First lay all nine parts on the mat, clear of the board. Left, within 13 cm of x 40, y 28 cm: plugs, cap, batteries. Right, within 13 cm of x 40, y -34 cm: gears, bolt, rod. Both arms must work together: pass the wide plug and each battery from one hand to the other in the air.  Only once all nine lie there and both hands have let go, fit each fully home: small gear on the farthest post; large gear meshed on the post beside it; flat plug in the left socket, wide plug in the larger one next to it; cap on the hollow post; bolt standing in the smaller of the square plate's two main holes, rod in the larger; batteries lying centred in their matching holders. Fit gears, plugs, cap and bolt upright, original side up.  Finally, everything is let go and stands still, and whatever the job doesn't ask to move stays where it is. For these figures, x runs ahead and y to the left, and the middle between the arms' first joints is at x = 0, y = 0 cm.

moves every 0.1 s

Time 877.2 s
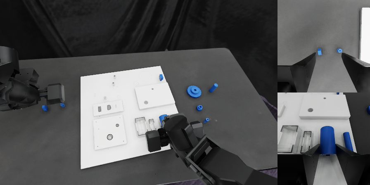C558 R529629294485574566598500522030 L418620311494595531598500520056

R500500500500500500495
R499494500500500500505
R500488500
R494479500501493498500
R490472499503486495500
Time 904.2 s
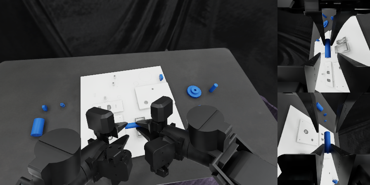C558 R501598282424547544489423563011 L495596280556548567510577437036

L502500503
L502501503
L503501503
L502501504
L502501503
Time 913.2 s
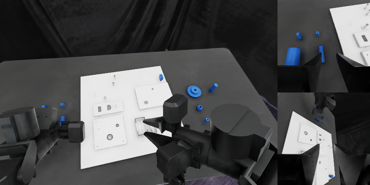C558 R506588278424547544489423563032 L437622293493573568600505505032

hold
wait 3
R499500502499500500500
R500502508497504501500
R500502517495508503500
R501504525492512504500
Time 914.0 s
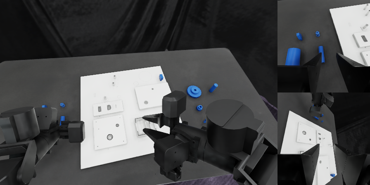C558 R505588280425548546493425566032 L437622294493573568600505505032

R501504533491515506500
R502507538489518508500
R504510544488521509500
R506512548487524511500
R509516551487526512500
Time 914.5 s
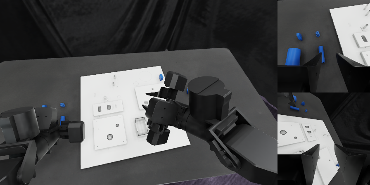C558 R507593303438549562531443576032 L437622294493573568600505505032

R512518553487526514500
R515522553487526515500
R518523552489527516500
R521525550490527516500
R523527547491526516500
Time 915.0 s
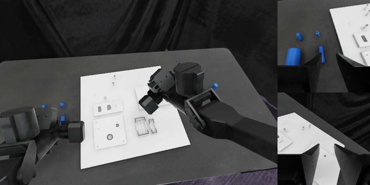C558 R516605329459550576575471559032 L437622294493573568600505505032

R524527542493525515500
R523528537494523515500
R522526532495520514500
R521523527496517512500
R518519521498515509500
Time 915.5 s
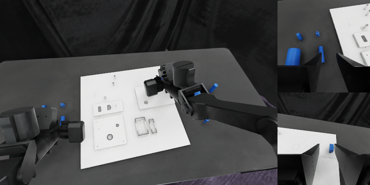C558 R526617345475550583595494532032 L437622294493573568600505505032

R514514515499511507500
R507508508499506505500
R503503503500502502500
hold
hold
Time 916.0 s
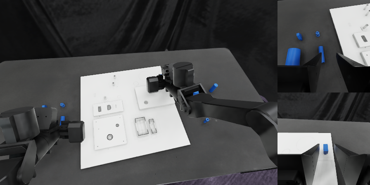C558 R530621349481549585598500521032 L437622294493573568600505505032

hold
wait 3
R499506500
R499512500500499500500
R499511500
R500508500
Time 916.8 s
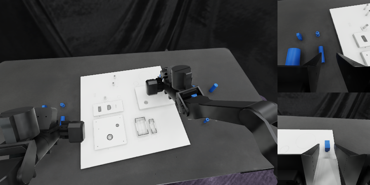C558 R529625349480549585597500523032 L437622294493573568600505505032

R500507500
R500505500
R501504500
R500501501500500500475
R500501501500500500475
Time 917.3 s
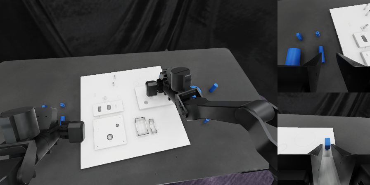C558 R529627349480549585597500523014 L437622294493573568600505505032

R500500500500500500488
hold
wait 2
R500493500
R500488499
R491478491501494495500
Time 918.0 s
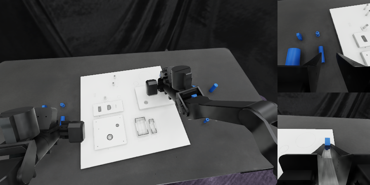C558 R529624348480550584597500524009 L437622294493573568600505505032

R481472481502487491500
R485482486502490493500
R496494496501497498500
R502500500
hold
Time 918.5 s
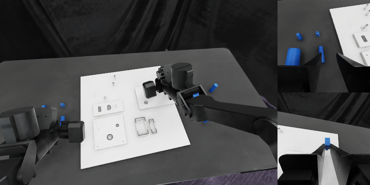C558 R525618344474550583594492534009 L437622294493573568600505505032

hold
R500498501
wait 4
R499499498500499499500
R494495492501495497500
R488491485502490493500
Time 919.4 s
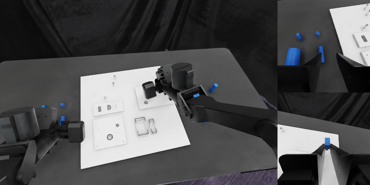C558 R523617342472550582592490537009 L437622294493573568600505505032

R480485476504485490500
R475481469505481488500
R475480462506478485500
R474479456508475484500
R474479451510473484500
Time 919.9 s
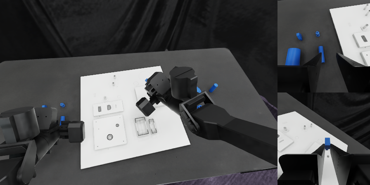C558 R511606324454549574568465565009 L437622294493573568600505505032

R476480447512472484500
R479482444513472484500
R482484444514472485500
R485487445514472486500
R489490447514474487500
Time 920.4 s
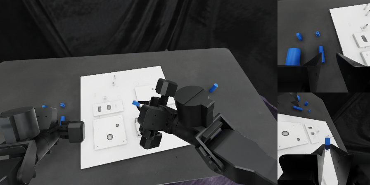C558 R502598299435548559524440576009 L437622294493573568600505505032

R493492452513477489500
R495495458512480491500
R497497466510483494500
R498498475508487496500
R499499485505492497500
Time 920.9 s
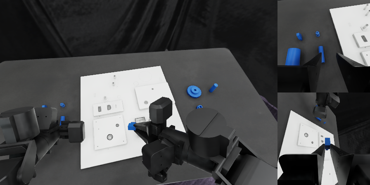C558 R500595280424547544491424565009 L437622294493573568600505505032

R500500493502497499500
hold
hold
hold
hold
L502498500500501501500
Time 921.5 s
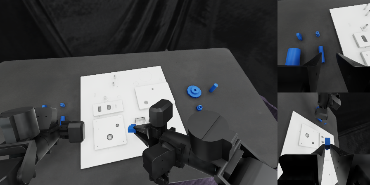C558 R500595278423547543489423563009 L437622294493573568600505505032

L508495501501505503500
L517490501502512506500
L526486500503518508500
L533483498505523510500
L538479496506527512500
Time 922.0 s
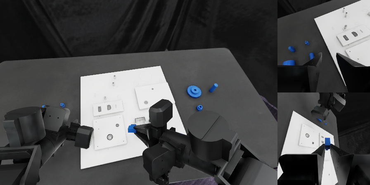C558 R500595278423547543489423563009 L447617294502569572597515483032

L542477493507529514500
L546474490510532515500
L547474486511533515500
L546475482512533516500
L545475480513532516500
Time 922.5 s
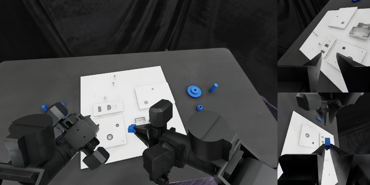C558 R500595278423547543489423563009 L472602287530559575563547438032

L543476478515531515500
L539479476515528514500
L533481476514525513500
L528483478513522511500
L522486481511518508500
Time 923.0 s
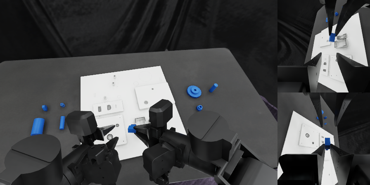C558 R500595278423547543489423563009 L489592276551550570520572434032

L516491485509513506500
L509495491505508503500
L503499497502503501500
hold
L500500500
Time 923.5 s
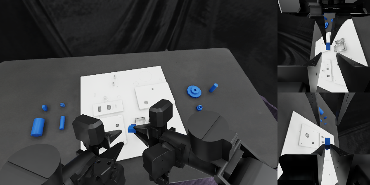C558 R500595278423547543489423563009 L492590273556547568511577437032

hold
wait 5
L502501502
L504502504499501500500
L505504505
L504502505
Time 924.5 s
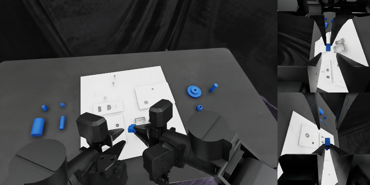C558 R500595278423547543489423563009 L494591274557548567510576436032

L503502503499500501500
L503502503
L503502503
L502503504
L502503504
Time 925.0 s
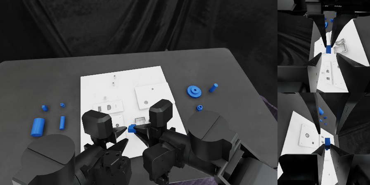C558 R500595278423547543489423563009 L495592276556549567510576436032

L502503503
L503503502
L502503502
L502502503
L502503503
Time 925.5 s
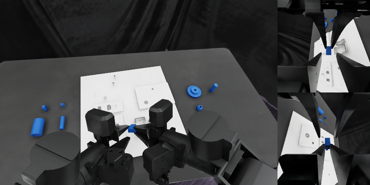C558 R500595278423547543489423563009 L496593277556549566510576436032

L502502503
L502502503
L502501503
L501501502500500500475
L500501500500500500475
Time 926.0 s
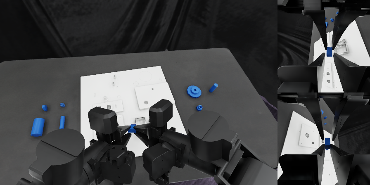C558 R500595278423547543489423563009 L497594278556549567510576436014

L500501500500500500488
hold
hold
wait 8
R499500500500500500522
R499500500500500500522
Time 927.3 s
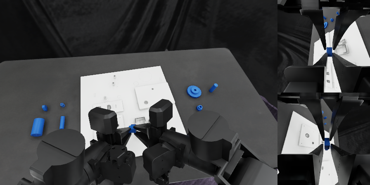C558 R500595278423547543489423563015 L497594278556549567510576436008

R500501500500500499514
hold
hold
hold
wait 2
R510480491500500500505
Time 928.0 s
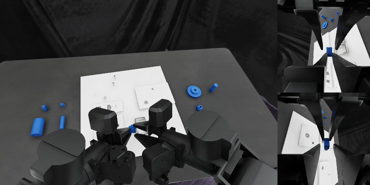C558 R500593277423547543489423563029 L497594278556549566510576435008

R519461481500500500505
R514469487
R505490496
hold
hold
